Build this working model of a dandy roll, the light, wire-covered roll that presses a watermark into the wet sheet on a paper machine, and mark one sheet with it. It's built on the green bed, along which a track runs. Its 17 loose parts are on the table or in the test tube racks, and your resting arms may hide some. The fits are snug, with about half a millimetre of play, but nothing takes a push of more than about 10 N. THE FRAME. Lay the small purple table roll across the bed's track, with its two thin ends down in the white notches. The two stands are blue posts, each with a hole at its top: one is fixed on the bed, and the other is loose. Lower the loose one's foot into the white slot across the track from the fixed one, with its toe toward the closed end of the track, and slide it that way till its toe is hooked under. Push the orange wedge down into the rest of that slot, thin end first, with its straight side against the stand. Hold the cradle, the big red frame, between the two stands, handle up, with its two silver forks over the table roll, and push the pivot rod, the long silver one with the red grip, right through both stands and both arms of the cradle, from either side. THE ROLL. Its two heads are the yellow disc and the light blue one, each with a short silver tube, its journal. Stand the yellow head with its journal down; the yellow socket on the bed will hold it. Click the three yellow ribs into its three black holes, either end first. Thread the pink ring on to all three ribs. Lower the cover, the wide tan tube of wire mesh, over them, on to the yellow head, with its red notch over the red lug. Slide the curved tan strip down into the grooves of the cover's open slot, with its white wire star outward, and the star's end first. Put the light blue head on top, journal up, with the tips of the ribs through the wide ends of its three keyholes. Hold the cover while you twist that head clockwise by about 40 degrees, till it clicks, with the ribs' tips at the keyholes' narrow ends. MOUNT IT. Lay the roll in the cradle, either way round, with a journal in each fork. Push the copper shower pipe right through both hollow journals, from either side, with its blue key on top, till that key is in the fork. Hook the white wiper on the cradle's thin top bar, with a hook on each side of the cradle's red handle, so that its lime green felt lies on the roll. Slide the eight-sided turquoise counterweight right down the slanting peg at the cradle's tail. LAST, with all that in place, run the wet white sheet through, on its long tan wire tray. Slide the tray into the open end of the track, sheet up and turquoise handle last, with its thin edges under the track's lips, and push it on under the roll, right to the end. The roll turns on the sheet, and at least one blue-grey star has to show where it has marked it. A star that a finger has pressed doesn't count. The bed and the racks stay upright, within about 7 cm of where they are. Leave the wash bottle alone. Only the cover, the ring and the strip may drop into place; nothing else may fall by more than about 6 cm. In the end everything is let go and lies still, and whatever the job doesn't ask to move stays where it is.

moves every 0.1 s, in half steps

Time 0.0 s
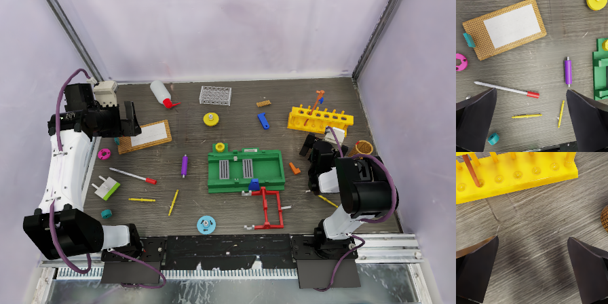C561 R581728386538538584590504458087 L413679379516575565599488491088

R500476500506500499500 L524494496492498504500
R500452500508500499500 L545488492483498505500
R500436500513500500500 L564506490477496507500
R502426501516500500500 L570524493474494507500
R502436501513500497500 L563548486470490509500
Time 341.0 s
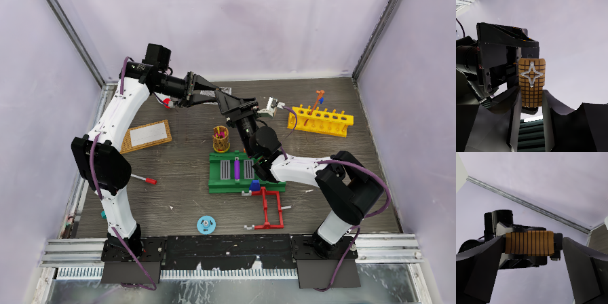C561 R489654390468466589514591539075 L488653388590543501518459590025

hold
hold
hold
hold
hold
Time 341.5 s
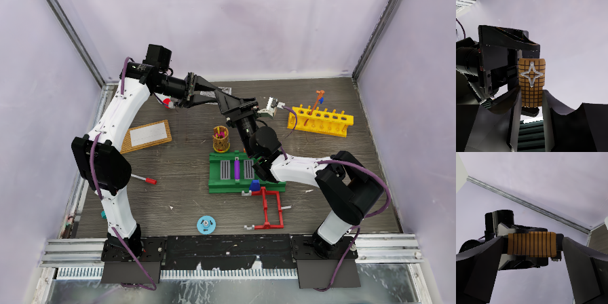C561 R489653390468466589514591539075 L488654388590544501518460590025

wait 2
R508508478496496502500
R516516459493492505500
R529530436492492504500
R534546420490490500500
R519544438491492498500
R526542452493496489500 L492526504490498502490
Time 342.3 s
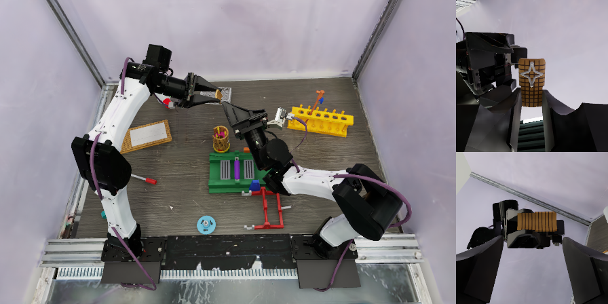C561 R495655380465467588512592538075 L488654388590544501518460590025

R533544462496500479500 L484554510481494505490
R542560457495502468500 L476578517472494509490
R546562460497502459500 L471588523471492510490
R541564466498502455500 L469592529471492510490
R537572471496500451500 L466612532466490511490
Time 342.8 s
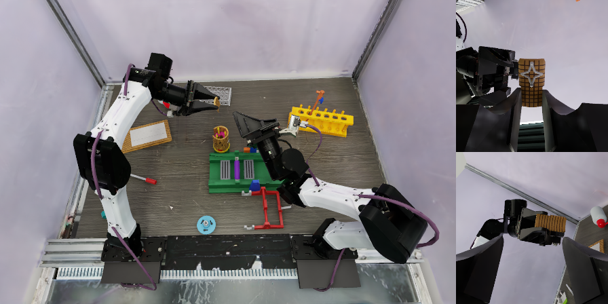C561 R504656372463470588523589540075 L486664389588547498517473595025

R536582475494502447500 L468626530464492512490
R537586476493500445500 L470628527467492512490
R533584478493500448500 L473612524473494511490
R539590477493500442500 L477606522478494508490
R543596476492502437500 L480602522485496506490
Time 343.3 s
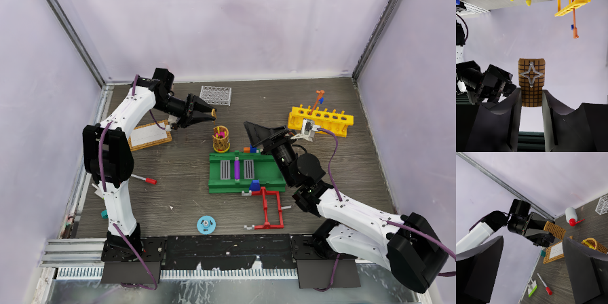C561 R513661367460476589545579541075 L483682391585551492515491598025

R550602473491502431500 L482596519489496504490
R553604473491502428500 L485588519492498504490
R551610475489502424500 L486564517
R550618476486502425500 L487544516
R549620478485502423500 L487532513
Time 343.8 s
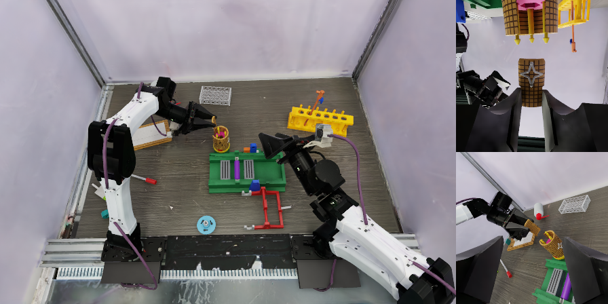C561 R525666362459486590570559541075 L482691392585552491514494599025

R552620478485502423500 L488528511
R552618478485502423500 L487528510
R553612479485502426500 L487528510
R534596486484500443500 L488526508
R531588487486498447500 L493520505
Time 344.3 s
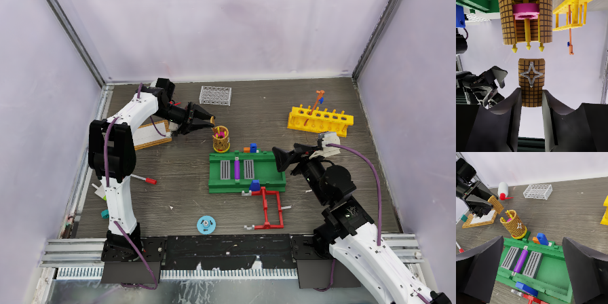C561 R536676358461501592588531537075 L481694393585552491514495599025

R529576487488498454500 L498508499
R533564488491500457500
R523554490492500468500 L503498497
R518552494491498470500 L503498497
R515546494491498472500 L503498497
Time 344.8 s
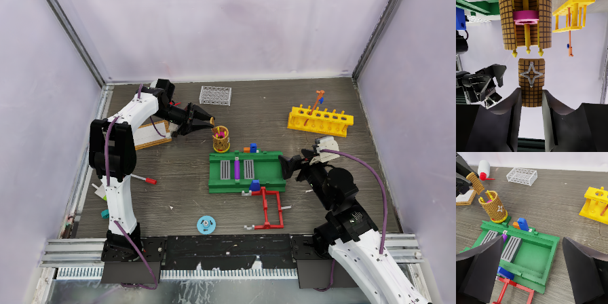C561 R542682356463509593593514535075 L480695393585553491514495599025

R517542495492500475500
R515538497492498478500
R515534497495498481500
R515530497495500481500
R511528496497498482500
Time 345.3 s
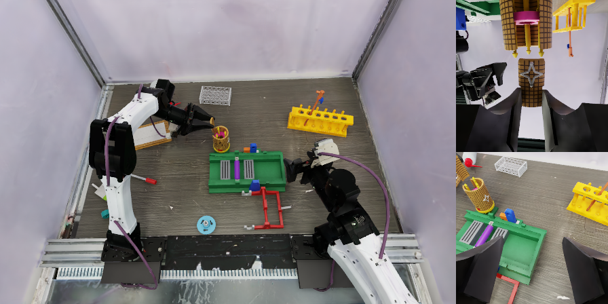C561 R546685355466514593594503534075 L480695393585553491514495599025

R505526497496498486500
R503524500495498491500
R499522502494498495500
R497520503494498495500
R497518503494500498500
